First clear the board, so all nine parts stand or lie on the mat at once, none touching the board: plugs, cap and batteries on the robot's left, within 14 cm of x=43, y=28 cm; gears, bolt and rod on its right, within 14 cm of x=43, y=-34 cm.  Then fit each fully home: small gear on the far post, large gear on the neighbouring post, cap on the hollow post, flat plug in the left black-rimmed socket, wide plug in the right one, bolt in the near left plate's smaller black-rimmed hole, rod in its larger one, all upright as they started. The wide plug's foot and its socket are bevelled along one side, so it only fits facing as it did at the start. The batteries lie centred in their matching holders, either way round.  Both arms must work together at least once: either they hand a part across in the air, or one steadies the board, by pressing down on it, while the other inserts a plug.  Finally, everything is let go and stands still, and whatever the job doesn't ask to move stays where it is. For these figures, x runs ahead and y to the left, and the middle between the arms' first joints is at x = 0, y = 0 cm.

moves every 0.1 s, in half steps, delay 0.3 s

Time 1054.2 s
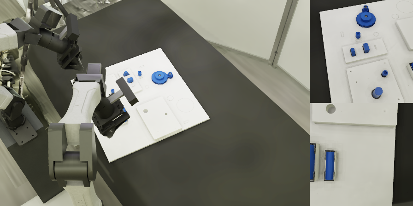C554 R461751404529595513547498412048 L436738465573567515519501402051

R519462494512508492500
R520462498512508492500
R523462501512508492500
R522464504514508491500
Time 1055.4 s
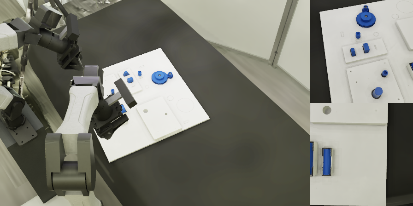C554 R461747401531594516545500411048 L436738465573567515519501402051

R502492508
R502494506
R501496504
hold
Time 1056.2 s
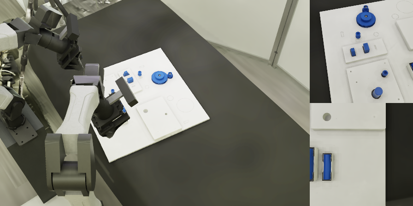C554 R462746402533593517544500410048 L436738465573567515519501402051

hold
hold
hold
hold
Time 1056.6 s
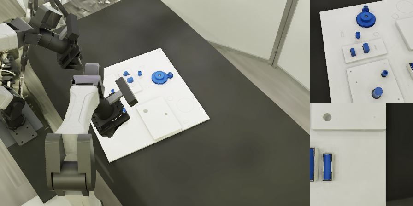C554 R462746402533593517544500410048 L436738465573567515519501402051

hold
hold
hold
hold
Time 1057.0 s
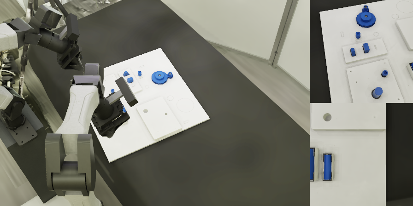C554 R462746402533593517544501410048 L436738465573567515519501402051

hold
hold
hold
hold
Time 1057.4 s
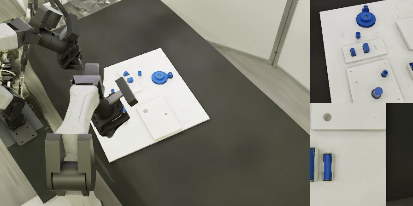C554 R462746402533593517544501410048 L436738465573567515519501402051

done
